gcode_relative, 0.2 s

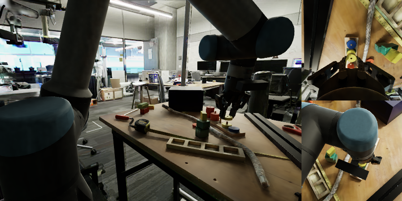R 592 -55 66, 12 22 -97, -89 46 -1, 33. Camera -1 -319 250, 61 76 -21, 78 -63 -2

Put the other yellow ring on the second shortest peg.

G91 G1 X-0.5 Y0.4 Z-1.5 A0.0 B0.0 C0.0 S0.4
